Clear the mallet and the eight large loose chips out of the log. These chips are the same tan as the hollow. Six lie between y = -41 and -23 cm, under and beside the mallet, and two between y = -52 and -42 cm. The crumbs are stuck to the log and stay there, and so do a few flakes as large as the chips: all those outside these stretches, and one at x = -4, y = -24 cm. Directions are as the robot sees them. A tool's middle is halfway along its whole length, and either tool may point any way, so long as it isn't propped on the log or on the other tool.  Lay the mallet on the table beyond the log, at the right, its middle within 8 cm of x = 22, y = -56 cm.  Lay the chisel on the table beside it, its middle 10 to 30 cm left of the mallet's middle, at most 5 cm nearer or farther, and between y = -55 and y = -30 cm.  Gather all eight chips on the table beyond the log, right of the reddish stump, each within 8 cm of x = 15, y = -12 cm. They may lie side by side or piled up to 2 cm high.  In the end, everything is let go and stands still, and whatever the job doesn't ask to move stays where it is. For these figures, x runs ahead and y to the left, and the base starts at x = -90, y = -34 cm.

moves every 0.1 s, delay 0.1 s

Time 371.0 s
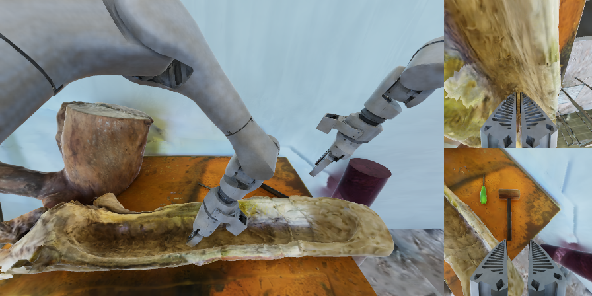C530 R596598378483594530566488574060e635505277 L480637329452588500481490402009e489491310 E500530

L501503502
L501502502
L501502501
L501502501
L501502501
L501501502
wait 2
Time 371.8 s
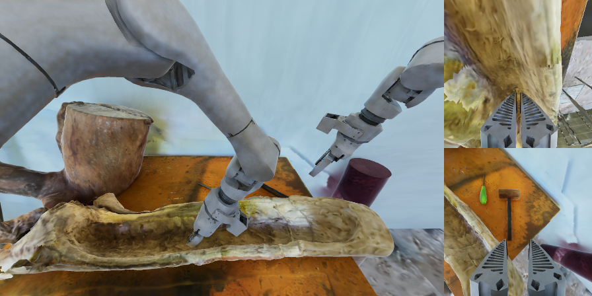C530 R596598378483594530566488574060e635505277 L480638329452588501481490402009e489492310 E500530

hold
L500498500499502499500
L500495500498503498500
L500491499496508496500
L501489500495512494500
L500492499494514492500
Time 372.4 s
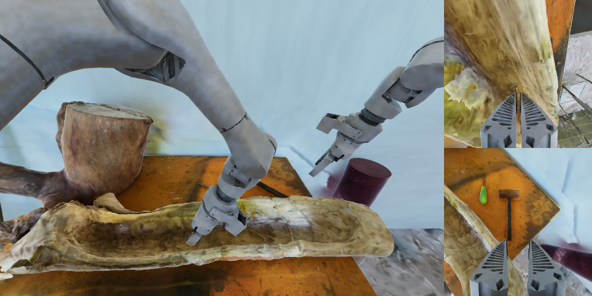C530 R596598378483594530566488574060e635505277 L480636329455589501472487405009e485488310 E500530

L500495500493514492500e467483505
L499497499492515492500e467486505
L500499497492515492500
L501498497492515492505
L501498498492515492505
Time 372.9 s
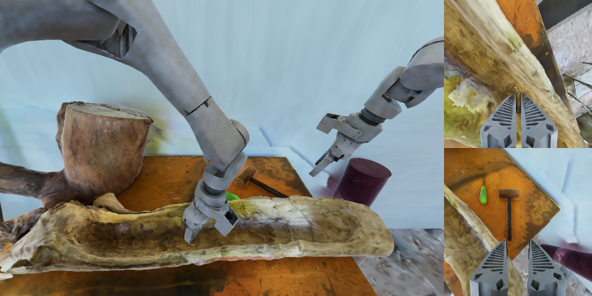C530 R596598378483594530566488574060e635505277 L480635329469595500443482420011e471480311 E500530

L501498498492515492505
L502498497492515491500
L502498498492515491500
L502498498492515492500
L502498498493515492500
